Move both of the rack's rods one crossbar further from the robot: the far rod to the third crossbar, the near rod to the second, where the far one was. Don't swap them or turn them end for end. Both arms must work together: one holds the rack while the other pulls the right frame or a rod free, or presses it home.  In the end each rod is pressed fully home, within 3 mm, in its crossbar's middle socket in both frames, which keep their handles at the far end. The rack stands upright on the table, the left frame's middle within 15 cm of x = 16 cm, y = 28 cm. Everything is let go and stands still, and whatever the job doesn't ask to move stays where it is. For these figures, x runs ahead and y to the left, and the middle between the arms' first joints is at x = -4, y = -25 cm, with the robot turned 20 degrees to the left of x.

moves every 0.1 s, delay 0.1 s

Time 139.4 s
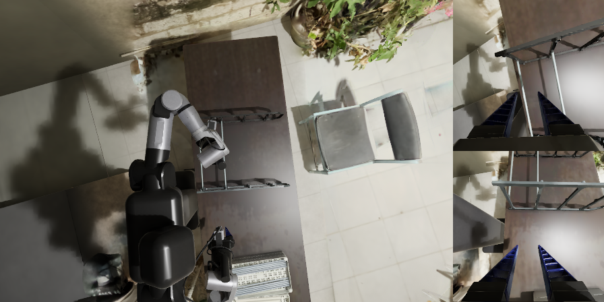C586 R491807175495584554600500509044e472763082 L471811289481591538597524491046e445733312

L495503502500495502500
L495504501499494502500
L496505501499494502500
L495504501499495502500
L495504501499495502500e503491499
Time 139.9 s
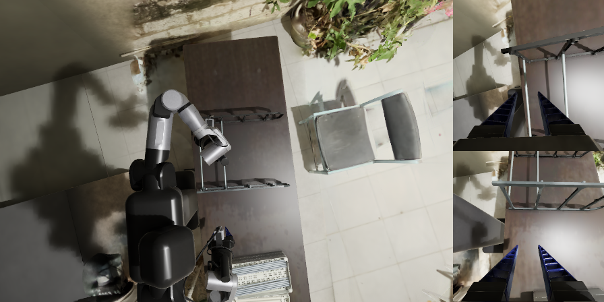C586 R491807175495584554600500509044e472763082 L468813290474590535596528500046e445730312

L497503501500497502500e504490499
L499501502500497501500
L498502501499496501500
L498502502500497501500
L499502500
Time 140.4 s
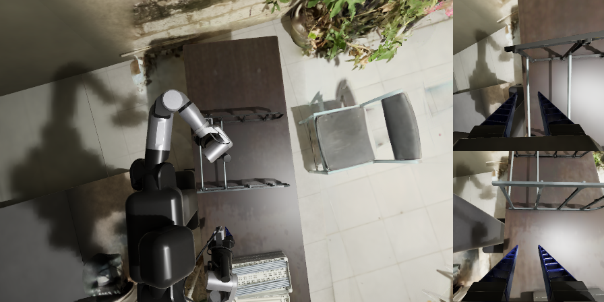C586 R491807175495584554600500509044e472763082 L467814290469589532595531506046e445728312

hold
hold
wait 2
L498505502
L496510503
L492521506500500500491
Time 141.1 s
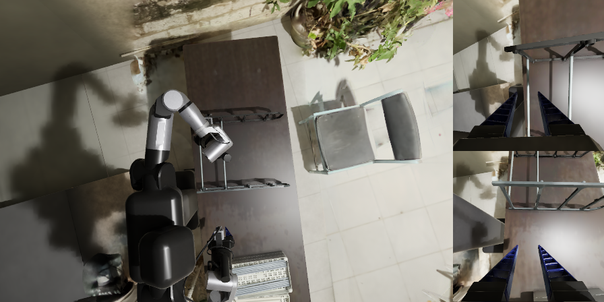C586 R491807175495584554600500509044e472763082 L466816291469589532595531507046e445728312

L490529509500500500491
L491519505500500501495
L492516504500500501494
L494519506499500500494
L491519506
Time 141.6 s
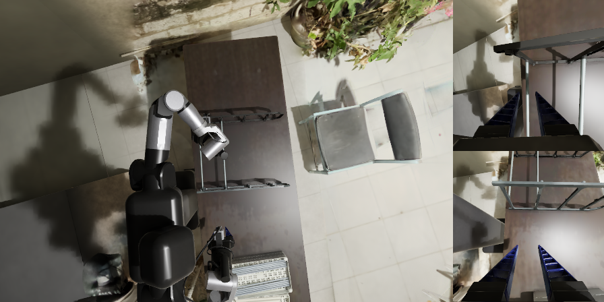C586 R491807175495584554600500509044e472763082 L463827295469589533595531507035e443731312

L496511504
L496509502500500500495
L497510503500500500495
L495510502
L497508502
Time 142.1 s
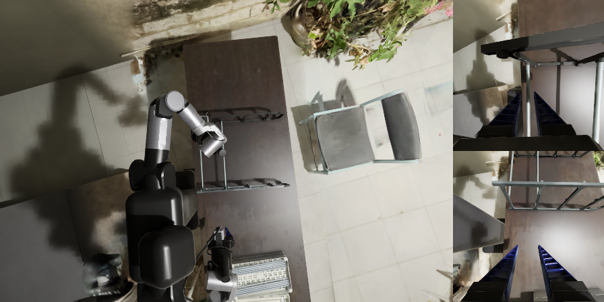C586 R491807175495584554600500509044e472763082 L460833297468589533595531507029e442734313

L498507501
L498506501
L498505501
L498505501
L498506501
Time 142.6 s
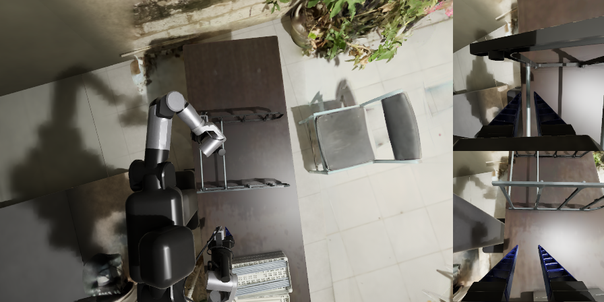C586 R491807175495584554600500509044e472763082 L459835298468589533595531507029e442735313

L498504501
L499502500500500500472
L500501500500500499472
L500501499500500500486
L500501499499500500493
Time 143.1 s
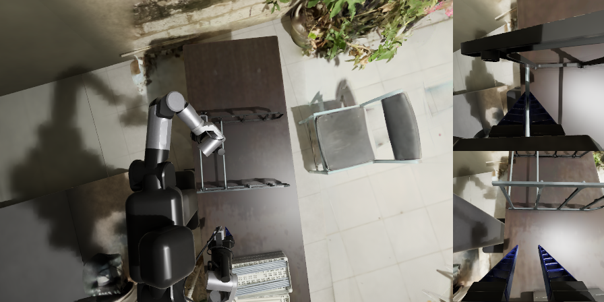C586 R491807175495584554600500509044e472763082 L459837298469589533595531507008e441735313

L500500500499500500494
L500500499500500500494
hold
hold
hold
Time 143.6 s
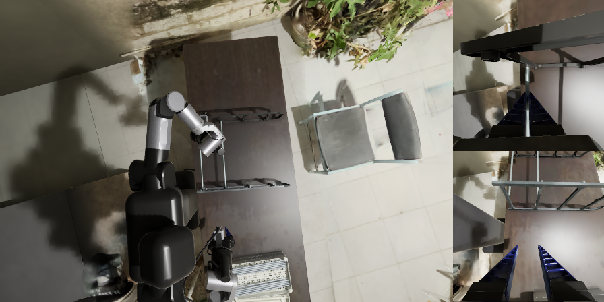C586 R491807175495584554600500509044e472763082 L459837298468589533595531507008e441736313

hold
L502500497
L503500494
L508500488
L511500483
L515500477
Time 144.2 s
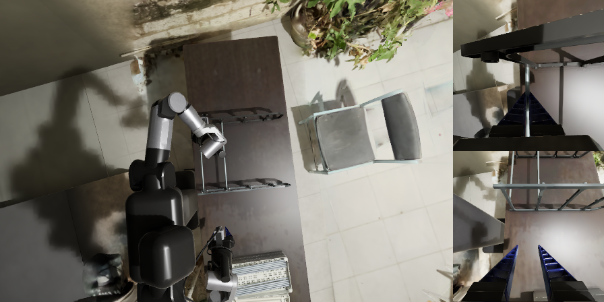C586 R491807175495584554600500509044e472763082 L460837295468589533595532508008e444739312

L518500472
L520500470499499499493
L519500471
L513500483
L511500485e518500493
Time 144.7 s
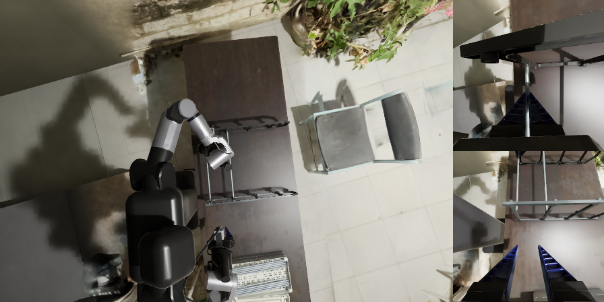C586 R491807175495584554600500509044e472763082 L468837281468589532595531508008e452750307

L511500484e522499492
L512500483
L508500489
L506500491
L506500492e514494495
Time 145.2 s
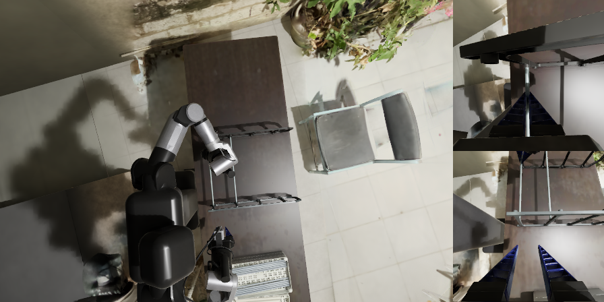C586 R491807175495584554600500509044e472763082 L472837274468589532595531508008e460751304

L506500492e515490496
L506500495500499499494
L505500495
L504500496
L504500496e510493497
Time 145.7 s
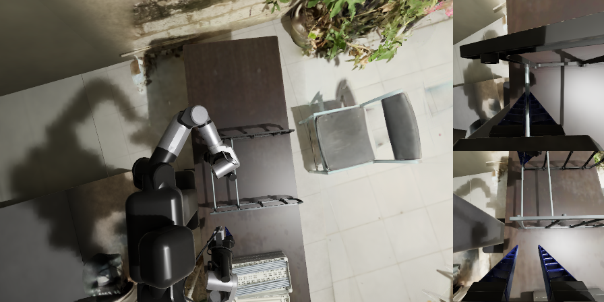C586 R491807175495584554600500509044e472763082 L474837271468589532595531509008e464749302

L505500495e511491496
L505500496
L503500497
L502500499
hold
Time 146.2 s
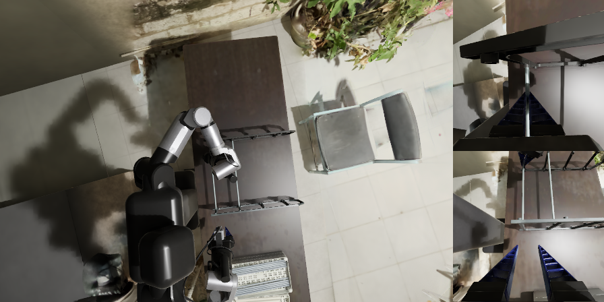C586 R491807175495584554600500509044e472763082 L475837269468589532595531509008e467748301

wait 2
R497504503500500500495
R495508506500499499495
R489516512500499500494
R486523516
R485526518500498501494
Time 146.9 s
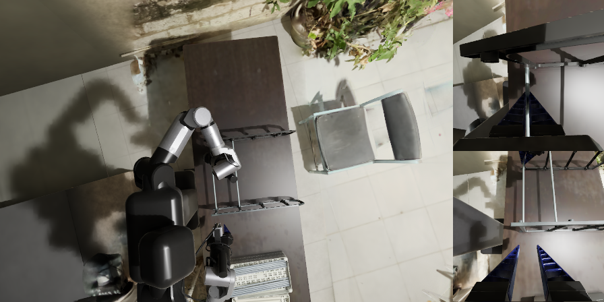C586 R489811179496584554600499509038e472767085 L475837269468589532595531509008e467748301

R487526518
R492516510
R495513508
R499516510
R496515509
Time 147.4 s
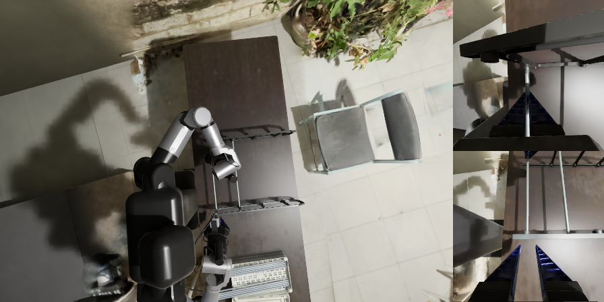C586 R486821186495584554599499511034e470774091 L475837269468589532595531509008e467748301

R497513507500500500494
R498511507500500500494
R498509505
R499507504
R499507504
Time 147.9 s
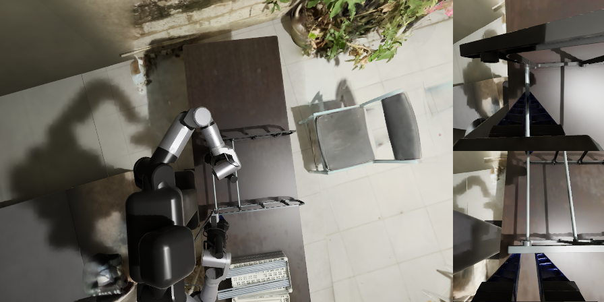C586 R485827189495584554599500511028e469778094 L475837269468589532595531509008e467748301

R498505503
R498505502
R499505503
R499505503
R499503502500499500472
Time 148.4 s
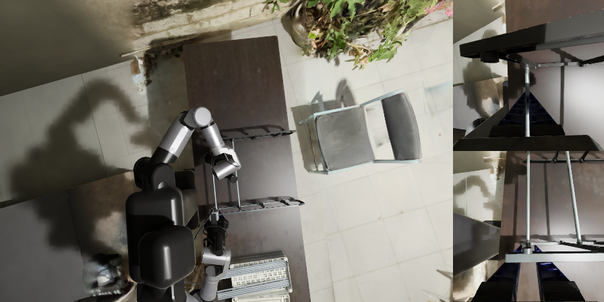C586 R485829191494584554599500511028e468780095 L475837269468589532595531509008e467748301

R499502500500500500472
R500501500500500500486
R500500500500500500490
R500500500500500500490
R500501500500500500490
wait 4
R500500499
R500500498
R500500496
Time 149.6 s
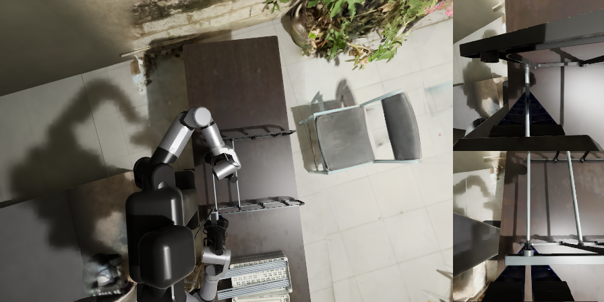C586 R484830191494584554599500511011e468780095 L475837269468589532595531509008e467748301

R501500494
R502500490
R502500488
R503500481
R503498479
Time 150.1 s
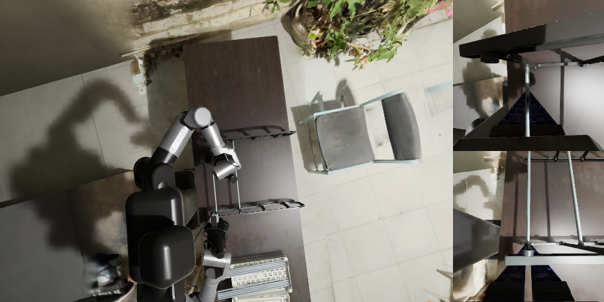C586 R485830187494584554599500511011e466777092 L476837269468590531595530509008e467748301

R505499473
R505499469
R504499480
R503499483
R502499481
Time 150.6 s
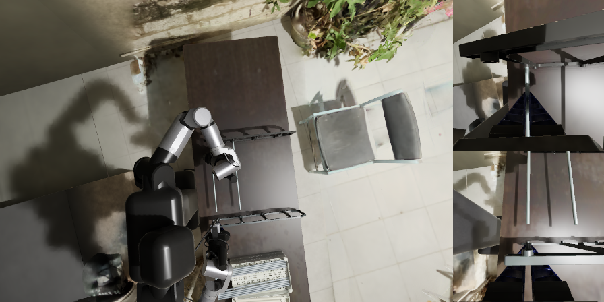C586 R486830176494584554599500511011e461770082 L476837269468590531595530509008e467748301

R504500480
R503500487
R503500489
R503500489
R503500490
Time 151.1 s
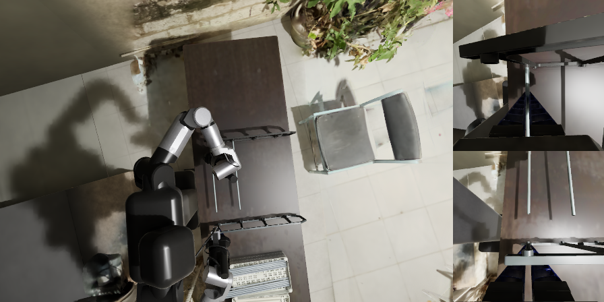C586 R487830168494584554599500511011e458764077 L476837269468589531595530509008e467748301

R502500492
R502500493
R502500494
R502500493
R502500493
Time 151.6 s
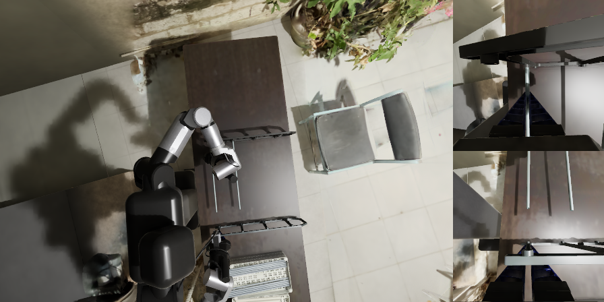C586 R487830165494584554599500511011e456761075 L476837269468589531595530509008e467748301

R502501495
R501500498
hold
hold
R500500499500500500522
R500500499500500500522
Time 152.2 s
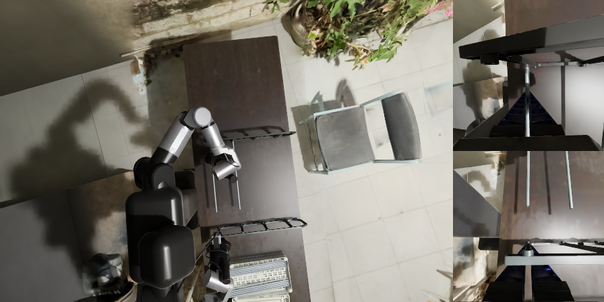C586 R487830164494584554599500511013e455760074 L476837269468589531595530509008e467748301

R501500499500500500516
hold
hold
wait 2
R500495497
R501490494
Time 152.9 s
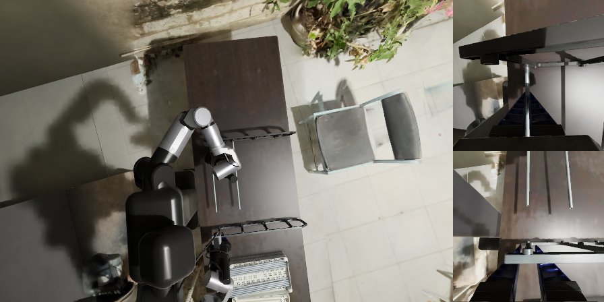C586 R488830163494584554599500511031e455758073 L476837269468589531595530509008e467748301

R502479487
R502470482
R509464483
R514461487
R520466502501499497500
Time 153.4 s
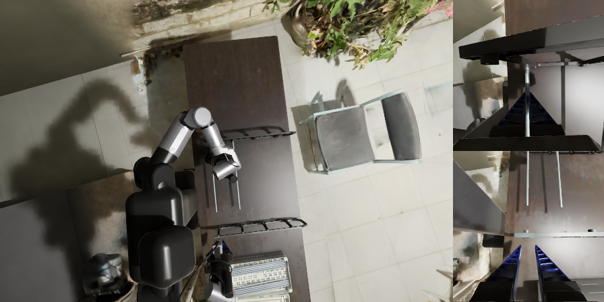C586 R489816156493583555599501511031e455746069 L476837269468589531595530509008e467748301

R523472515502499495500
R517483527505499495500
R511493533506499495500
R506497534506499495500
R505498535506498494500
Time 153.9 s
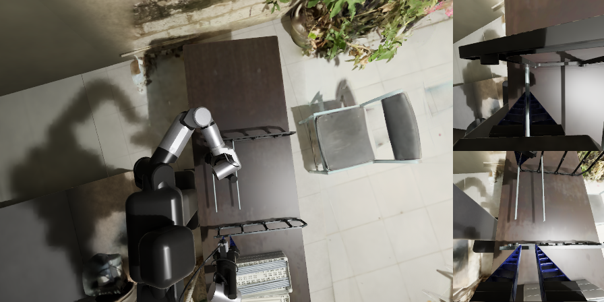C586 R499806166500580560599491511031e463748072 L476837269468589531595530509008e467748301

R504500536506498494500
R503500537506498495500
R501500525504499497500
R501502524504499497500
R504505531506499495500
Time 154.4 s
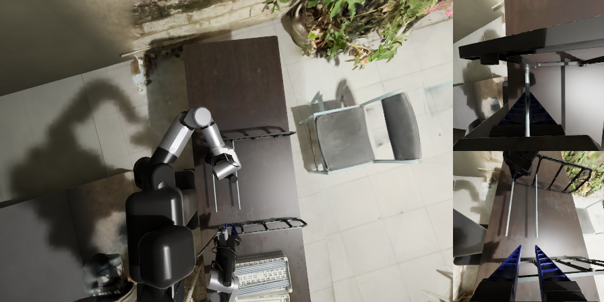C586 R502805182507574567597480512031e468760079 L476837269468589531595530509008e467748301

R503506536507498495500
R500504522504499498500
R500508521503499497500
R503514528504499495500
R500517533505498496500
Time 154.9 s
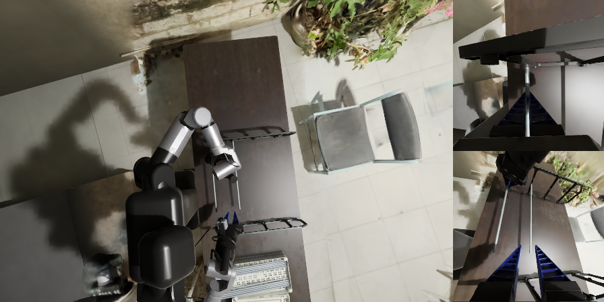C586 R505809196513567573595470511031e470771087 L476837269468589531595530509008e467748301

R499512520503499498500
R499513519503499499506
R502517526505499496506
R500521529505499496500
R498516519503500499500
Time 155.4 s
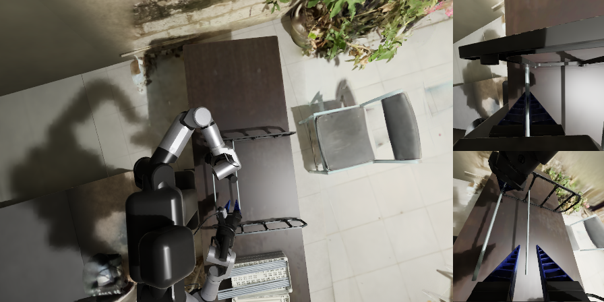C586 R507816210516560579592462510036e468781096 L476837269468589531595530509008e467748301

R498513517503500499500
R500513518503499497500
R498513517502499498500
R499510513502499499500
R499508511502499499500
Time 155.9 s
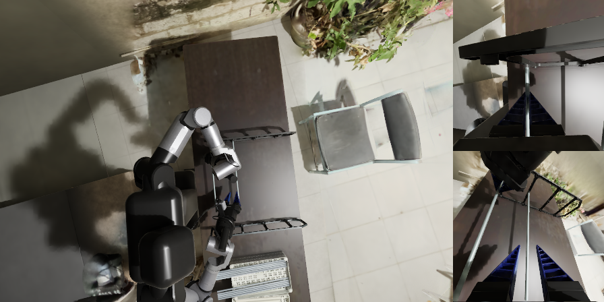C586 R507822219518555582590457509036e465786103 L475837269468589531595530509008e467748301

R499507509
R498505508501500499500
R499504507
R498505507
R499504507501499499500
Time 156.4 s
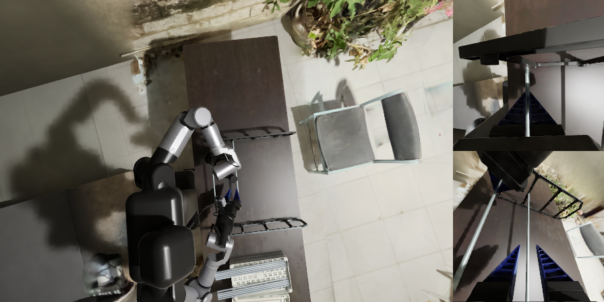C586 R508825222519553583589455508036e464788106 L476837269468589531595530509008e467748301

R499504507
R499503505
R498501503
R498500502
R498500501
